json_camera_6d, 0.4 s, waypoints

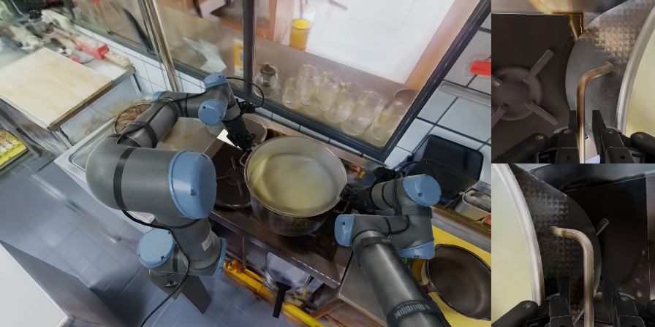R 342 135 911, -25 24 94, 76 65 4, 32. L 8 -47 1041, 35 72 60, 76 15 -63, 16. Camera 1006, 0 -59 -81
{"right": {"position": [0.342, 0.135, 0.911], "rotation": [0.600, -0.724, 0.341, 0.760, 0.648, 0.039], "gripper": 0.032}, "left": {"position": [0.008, -0.047, 1.041], "rotation": [0.544, -0.679, 0.492, 0.760, 0.152, -0.631], "gripper": 0.016}}

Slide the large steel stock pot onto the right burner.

{"right": {"position": [0.347, 0.138, 0.909], "rotation": [0.598, -0.726, 0.341, 0.760, 0.648, 0.046], "gripper": 0.032}, "left": {"position": [0.011, -0.046, 1.038], "rotation": [0.544, -0.680, 0.491, 0.760, 0.151, -0.632], "gripper": 0.015}}
